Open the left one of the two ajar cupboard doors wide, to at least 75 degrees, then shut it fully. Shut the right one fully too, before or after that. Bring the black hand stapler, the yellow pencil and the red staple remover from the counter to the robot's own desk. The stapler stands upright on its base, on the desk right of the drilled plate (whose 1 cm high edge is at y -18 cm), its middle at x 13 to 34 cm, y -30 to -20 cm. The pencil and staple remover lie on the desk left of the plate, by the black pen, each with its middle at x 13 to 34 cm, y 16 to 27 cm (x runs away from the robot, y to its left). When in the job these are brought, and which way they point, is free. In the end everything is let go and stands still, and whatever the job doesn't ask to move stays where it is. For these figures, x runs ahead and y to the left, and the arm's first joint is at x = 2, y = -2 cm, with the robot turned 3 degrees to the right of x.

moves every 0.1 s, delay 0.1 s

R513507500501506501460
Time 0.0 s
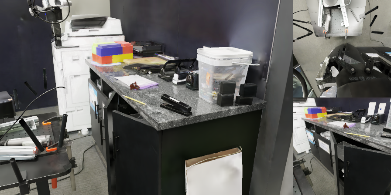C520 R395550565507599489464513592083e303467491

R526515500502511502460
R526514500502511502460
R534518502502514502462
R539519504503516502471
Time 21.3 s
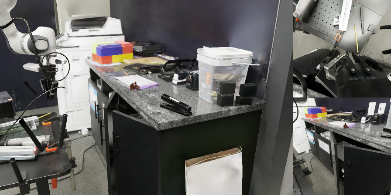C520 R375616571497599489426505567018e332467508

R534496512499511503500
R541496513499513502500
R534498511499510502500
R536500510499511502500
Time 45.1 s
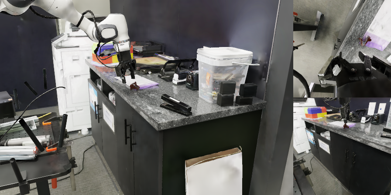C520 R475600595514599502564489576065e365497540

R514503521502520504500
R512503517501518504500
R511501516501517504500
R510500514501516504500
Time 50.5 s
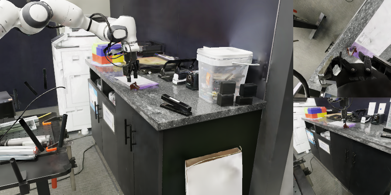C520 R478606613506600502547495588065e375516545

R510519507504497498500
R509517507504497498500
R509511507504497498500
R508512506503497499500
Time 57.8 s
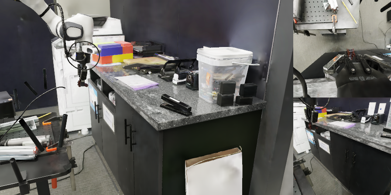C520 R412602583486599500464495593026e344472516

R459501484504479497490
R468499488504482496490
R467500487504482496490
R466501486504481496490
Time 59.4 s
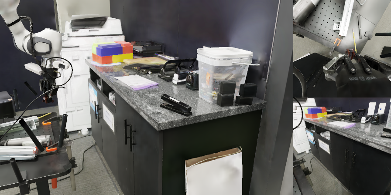C520 R371619565482598492424491564026e334467508

R491533503504494497490
R495530505504495497490
R498526507504495497490
R499523509505495496490
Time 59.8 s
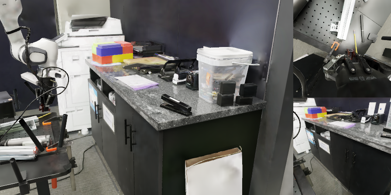C520 R367629563482598492423491563026e337470515

R499518509504495496490
R500515509504495497490
R501512510504495497490
R503510511505496497490
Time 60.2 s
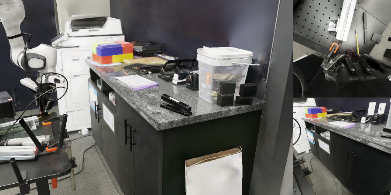C520 R365636563482598491423492563026e340473521

R504507512505496497490
R504506511505496497490
R505506511505495497490
R506507511505495497490
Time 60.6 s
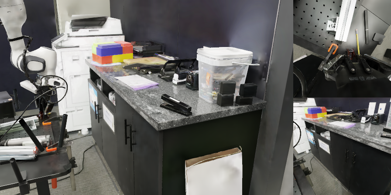C520 R364639563482598491423491563026e341474524

R506507511505495497490
R506504510505496497490
R506502510505496497490
R507501510504496497490
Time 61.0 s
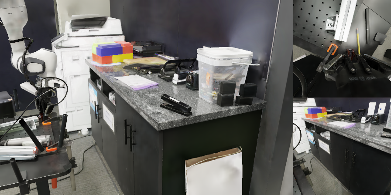C520 R364640563482598492423491563026e342475526

R506501510504496497490
R506500510504496497490
R506500509504496497490
R506500509504496497490
R506500509504496497490
R505500508503496497490
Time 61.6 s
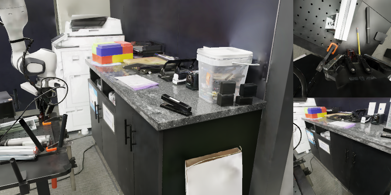C520 R365641564483598493422491562026e342475526

R503500505502497498490
R502499503
hold
hold
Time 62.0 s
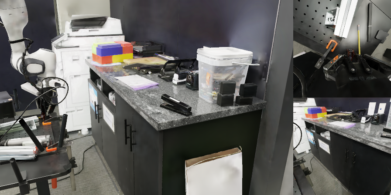C520 R366641566485599494421491560026e343476527

hold
hold
hold
R500498499500500500540
R500498499500500500540
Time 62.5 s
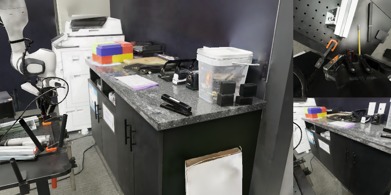C520 R366641566485599494420491560026e343476527

R500497499500500500540
R499496499500500500532
R499493500500500500524
R499491500500501500516
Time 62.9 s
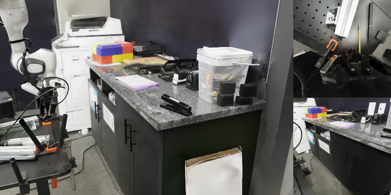C520 R366641566485599494420491559053e343476526

R500479500500501500508
R500467499
R504447498
R507431497
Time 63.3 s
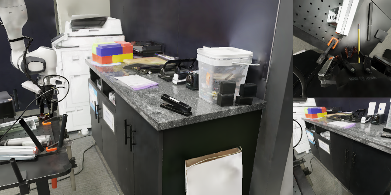C520 R368637567486599495419492558065e341474523

R521425496498497498500
R533426496497492495500
R540440494497490494500
R541455494496490494500
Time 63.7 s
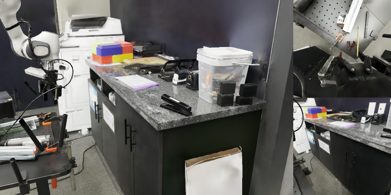C520 R376619567490599493415495552065e335468509

R540468494495491495500
R529480495495492498500
R530483495495491498500
R534483494495490497500
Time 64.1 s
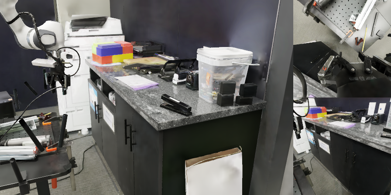C520 R388609567498600490410503544065e333466503

R540482493495489496500
R532486494496491498500
R534488493495491498500
R537489492495490497500
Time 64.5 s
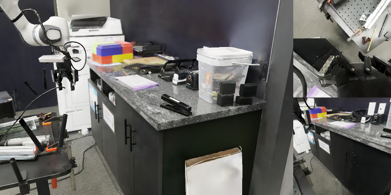C520 R400603565505599488406509534065e334466503

R542489491494488496500
R534492493495491498500
R535493491495491498500
R538494490495490497500
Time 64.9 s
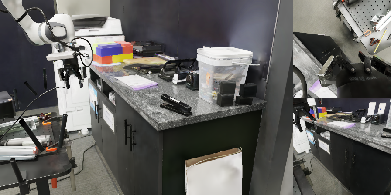C520 R411600563512598486404515524065e335467503

R543493488495489496500
R535495490496491497500
R537497491496491497500
R540498491496489496500
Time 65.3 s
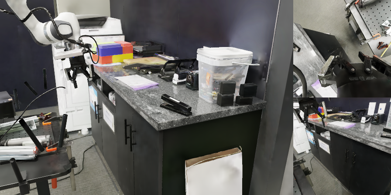C520 R422598559517597484403519514065e338467504

R546498490497488495500
R538500492498490496500
R539500491498490496500
R541500491497490496500
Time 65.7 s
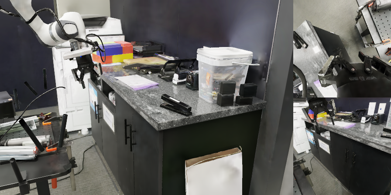C520 R432597555523596483403524504065e341468505

R546499491497488495500
R538499493498491496500
R540500493498490495500
R542499492497489495500
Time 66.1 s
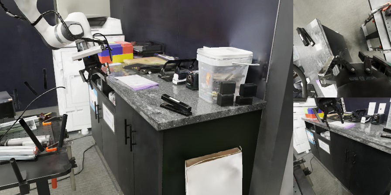C520 R445596551530594483404529493065e345470507

R547499491497488494500
R539499492498491496500
R540500492498491496500
R543499492497489495500
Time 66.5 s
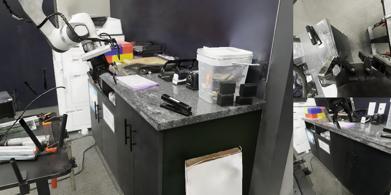C520 R456595548536592485407533483065e349471508

R548498491497488494500
R540499493497490495500
R541500492497490495500
R543499492497489495500
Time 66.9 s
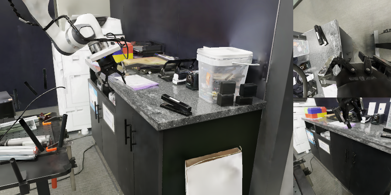C520 R466594544541590486411537473065e353473509

R548498491497488494500
R540499493498491495500
R542499492498490495500
R544499493497489495500
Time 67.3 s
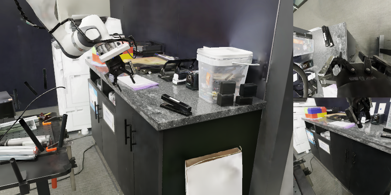C520 R479593540547587489416540463065e358476510

R549498492497488494500
R540500495498491495500
R542501496498490495500
R544502498498489495500
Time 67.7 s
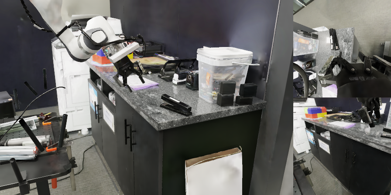C520 R490592536553584491423543453065e364479510

R549502498498488494500
R541503499499491496500
R543505500500494497500
R543507503501496498500
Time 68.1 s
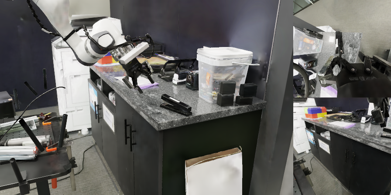C520 R501592532558582494430545445065e371483509

R543506505501497499500
R540507505
R531507505
R526507505
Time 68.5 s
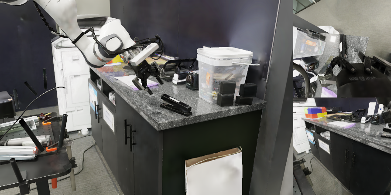C520 R512592531559580496433547443065e377488508

R521507506
R518506506
R515506505
R514506505
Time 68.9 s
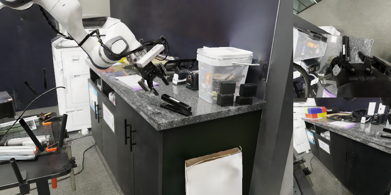C520 R517593531560580496433547443065e380492507

R512506505
R512506505
R511506505
R508506505
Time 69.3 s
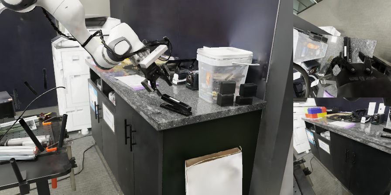C520 R520594531560580496433547443065e383494507

R505505505
R503505505
R501504505
R501503505
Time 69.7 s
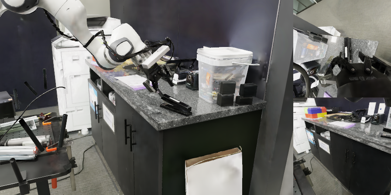C520 R522594531560580496433547443065e384495507

R500502503
hold
hold
hold
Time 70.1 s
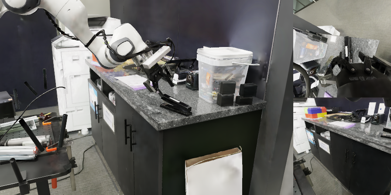C520 R522595533558581496432546443065e384496507

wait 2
R502506503500498499500
R505512506500497499500
R509518508500496499500
R512521510501496498500
R516521509501497498500
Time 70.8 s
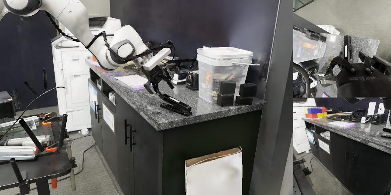C520 R522599534557582496433545441065e386499508

R519521507502498498500
R520518505502498497500
R519516504502498497500
R517513503502498497500
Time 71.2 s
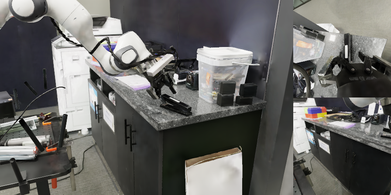C520 R526605534557582496433544440065e390504508

R514508503502499497500
R512505504502499497500
R511504504502499497500
R511505503502499497500
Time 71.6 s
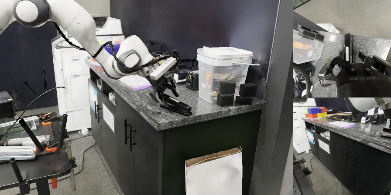C520 R528608534558582497433544440065e392508509

R510507503502499498500
R510508502502499498500
R509505502502499498500
R507503502502499498500
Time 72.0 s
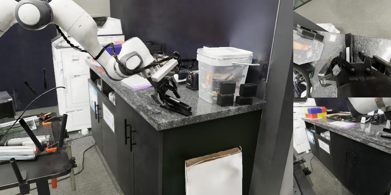C520 R530610534558582497433545440065e393510509

R505500503
R504499503
R503499503
R503499502
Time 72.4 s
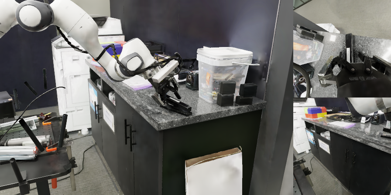C520 R531611535558581497433545440065e394511509

R503499502
R502500501
hold
hold
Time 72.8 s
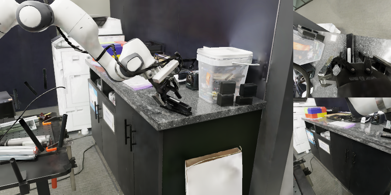C520 R531610535559581498434547441065e394512508

hold
hold
hold
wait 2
R500499500500500500460
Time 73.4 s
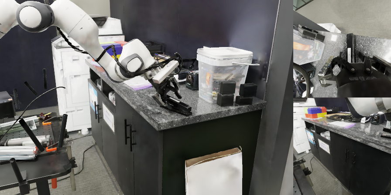C520 R531611535559581499435547441065e394512508

R500499500500500500460
R500499500500500500460
R499499500500500500460
R499500500500500500460
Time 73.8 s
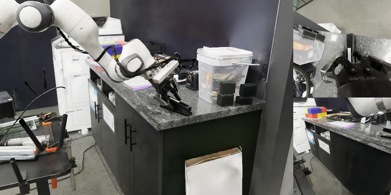C520 R532610535559580499435547441037e394512508

R499500499499500500462
R499500499499500500462
R499500499499500500462
hold
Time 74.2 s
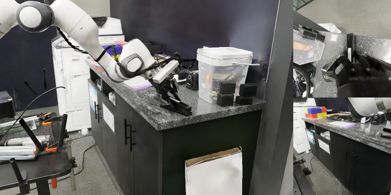C520 R532610535559580499435547441037e394512508

hold
hold
hold
hold
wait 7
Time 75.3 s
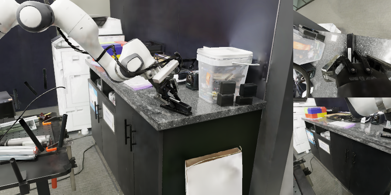C520 R532610535560580499435547440037e394511508

R493483497
R487465494
R474456490501506501490
R463448487501512500490
R452455485501520500490
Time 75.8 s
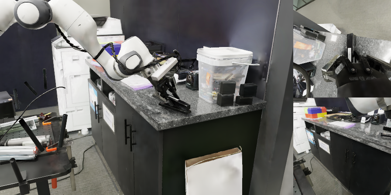C520 R529606534560580497435547440037e391507509

R444466486501524501490
R450477491502521501490
R449484491503522501490
R450487488503523501490
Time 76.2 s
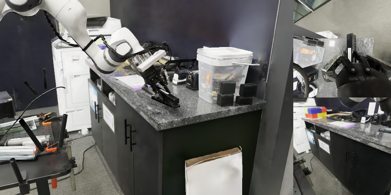C520 R516599530558580484424546455037e381495516

R458488488502520500490
R456487489502521500490
R454485490502522500490
R460485492502520500490
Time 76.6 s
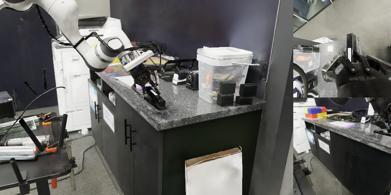C520 R504599526553580473416546471037e373490520

R457484492502521499490
R454484491502522499490
R460485492502519499490
R458486493502520499490
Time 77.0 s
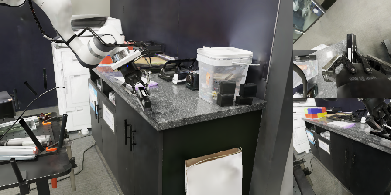C520 R494598523548580464412546486037e367486522

R456485492501522499490
R462485493501519499490
R459485494501520499490
R457485493501521498490
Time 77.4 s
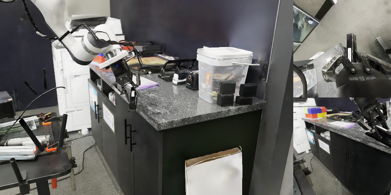C520 R482598520540580456411546503037e361482522

R463485493501518498490
R460485493501519498490
R458485491501521498490
R464485493501519499490
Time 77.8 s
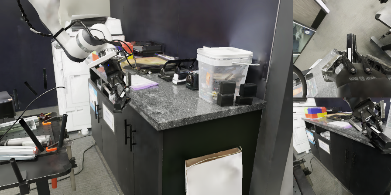C520 R471598517532580449413546519037e357479521

R461485492501520499490
R458486491502522499490e485485479
R464488493502519499490
R461489492503521499490
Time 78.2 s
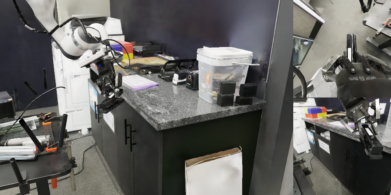C520 R460597512522579442419548534037e353476518

R458490491503523499490
R464491494503520499490
R462492492502514499490
R460492491502509499490
